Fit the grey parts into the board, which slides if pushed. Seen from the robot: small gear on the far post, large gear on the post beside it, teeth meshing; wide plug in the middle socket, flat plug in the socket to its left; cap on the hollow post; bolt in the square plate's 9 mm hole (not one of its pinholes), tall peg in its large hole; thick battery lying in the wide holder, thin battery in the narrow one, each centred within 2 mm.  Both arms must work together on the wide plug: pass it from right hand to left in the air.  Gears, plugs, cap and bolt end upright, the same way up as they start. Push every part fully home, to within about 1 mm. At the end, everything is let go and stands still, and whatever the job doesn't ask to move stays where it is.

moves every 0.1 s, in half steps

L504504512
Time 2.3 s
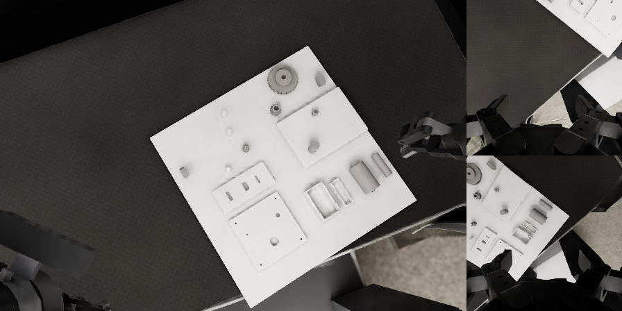C578 R565638275500600497593499462085 L448636236499600500592501460085

L519514544500496500500
L542534593500492500500
L573560645500488500500
L608592693500484500500
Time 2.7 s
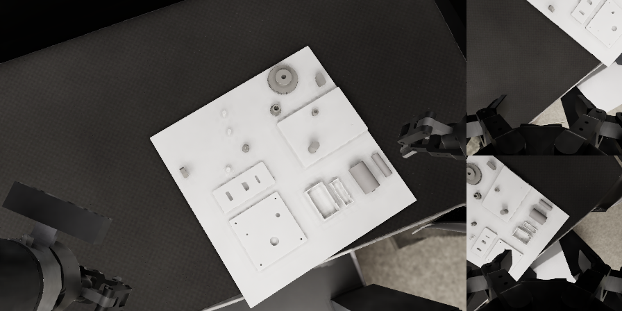C578 R565638275500600497593499462085 L451639243499600500593501462085

L595582661500486500500
L622610681500484500500
L649640690500482500500
L624620652500486500500
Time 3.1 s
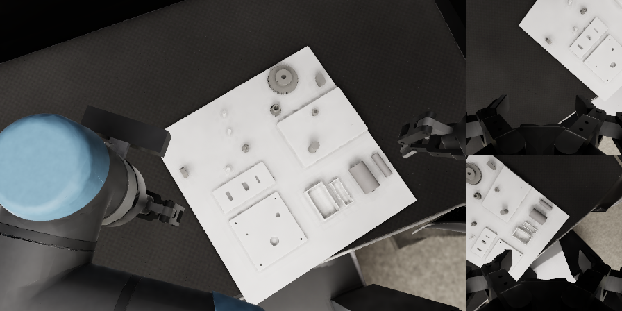C578 R565638275500600497593499462085 L466652268499600500595501469085

L651650659498482499500
L668674652499482497500
L635644618499484497500
L649664610501484498500
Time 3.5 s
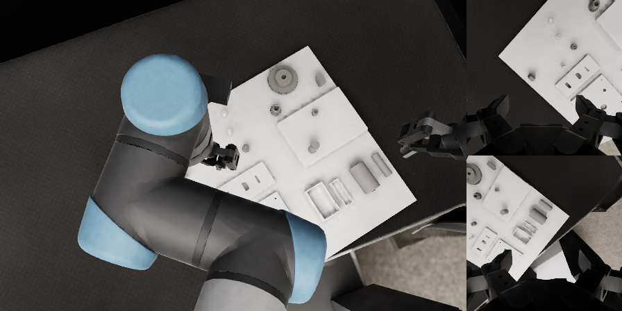C578 R565638275500600497593499462085 L483670286500600500597500476085

L646666594500484500500
L638664579500486500500
L614638558498488499500
L578598537498492499500
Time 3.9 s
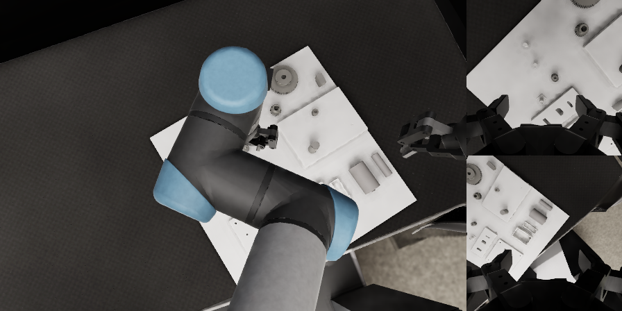C578 R565638275500600497593499462085 L499688296500600500598500482085

L548560521
L525532508
L514518503
L506510500
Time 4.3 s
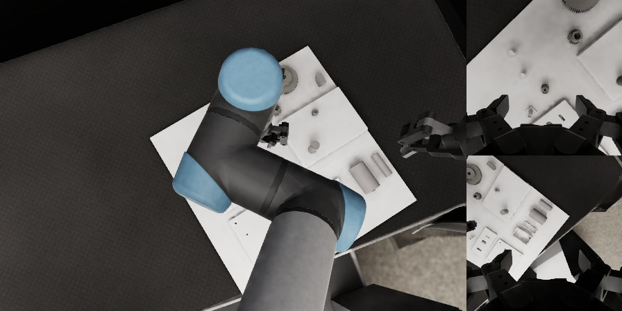C578 R565638275500600497593499462085 L503693298500600500599500483085

L504506499
L503504499
hold
hold
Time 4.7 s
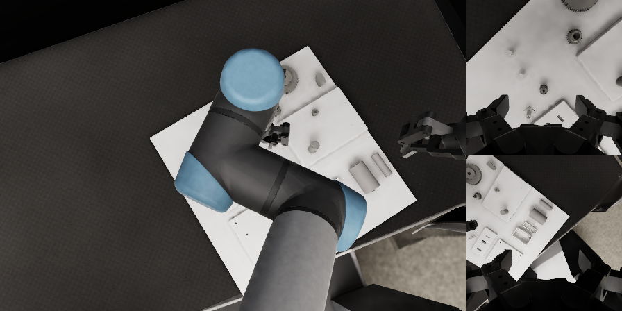C578 R565638275500600497593499462085 L504694298500600499599500483085

hold
hold
L498504499500500500460
L499510497500500500460
L501514498500500500460
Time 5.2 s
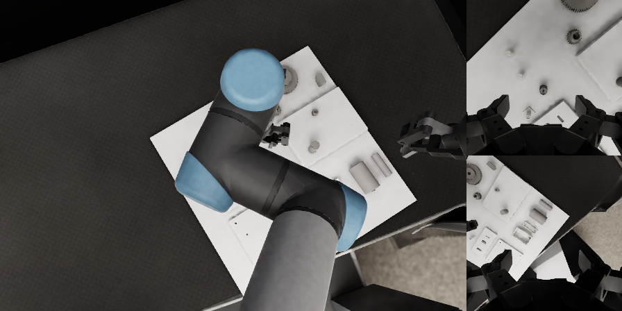C578 R565638275500600497593499462085 L504694298500600500599500483076

L501518496500500500460
L499522496500500500460
L500522494500500500474
L500524494500500500483
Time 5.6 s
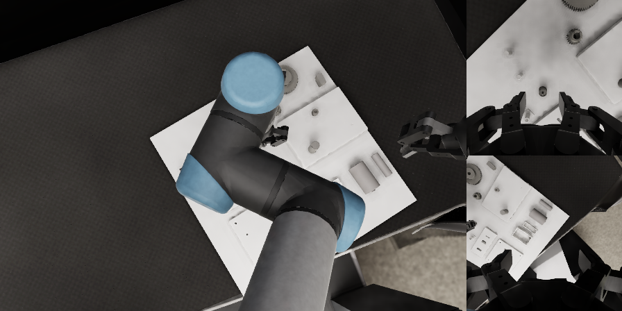C578 R565638275500600497593499462085 L504696298501600500599499483036

L500524494500500500485
L500524494
L499524496
L497522495
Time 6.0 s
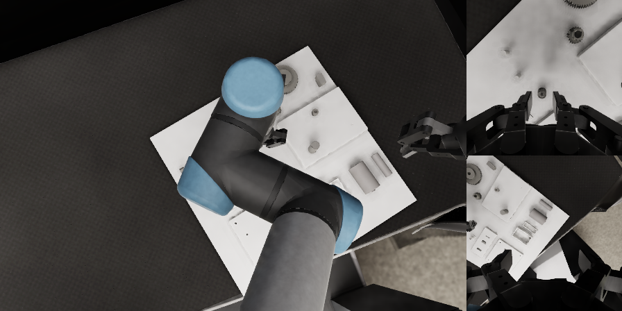C578 R565638275500600497593499462085 L505698297501600500599499483028

L497520495
L497518495
L497518497
L497516497
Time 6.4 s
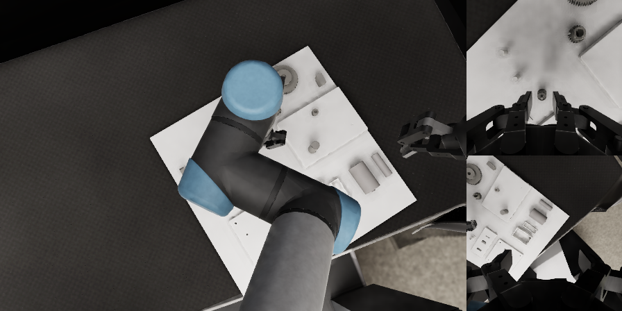C578 R565638275500600497593499462085 L505700297501600500599499483028

L497516497
L497514497
L497514497
L497512495
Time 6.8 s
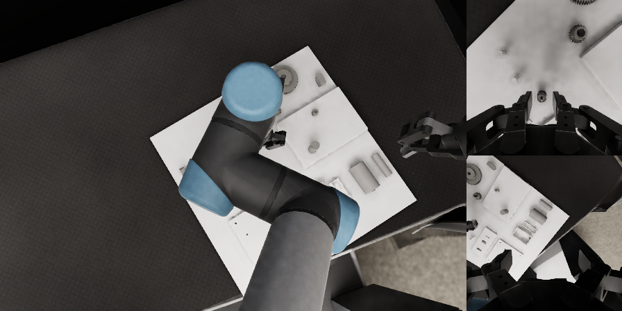C578 R565638275500600497593499462085 L505702297501600500599499483028

L497512495
L497512495
L497512497
L497512497
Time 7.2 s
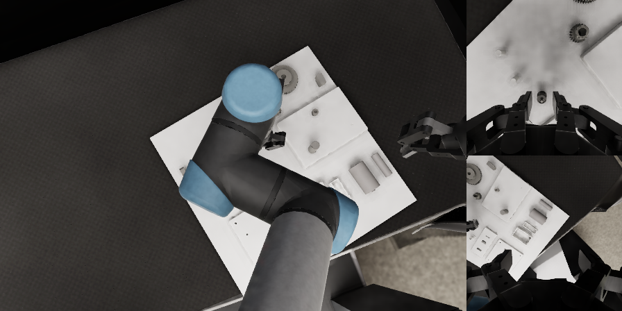C578 R565638275500600497593499462085 L505703297501600500599499483028

L497512497
L497512497
L497512497
L497510497
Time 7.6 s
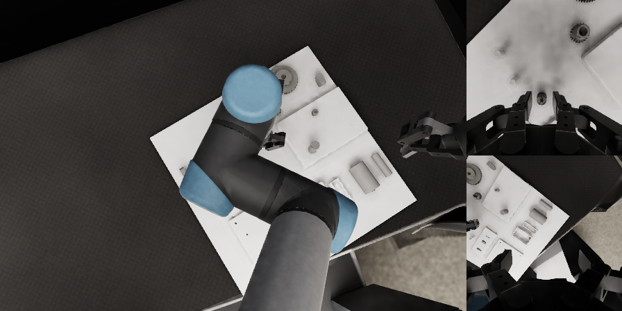C578 R565638275500600497593499462085 L505704297501600500599499483028

L497508495
L497506495
L497504495
L497504497
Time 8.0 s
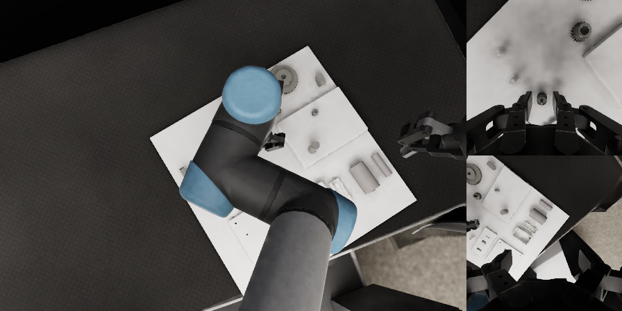C578 R565638275500600497593499462085 L504704297501600500599499483028

hold
hold
hold
hold
hold
